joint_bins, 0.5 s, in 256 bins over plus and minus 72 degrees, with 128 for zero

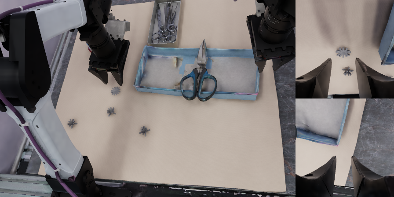R joints 35 115 102 -59 3 21, 345 -55 118, 25 13 -96, 26 -96 -6, 28. L joints 5 107 74 -50 0 8, 321 339 41, 7 1 -100, -4 -100 -1, 38. Camera -82 -29 703, 45 32 -84, 24 -94 -23

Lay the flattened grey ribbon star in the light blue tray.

128 128 128 128 128 128 84 128 135 127 128 128 129 116
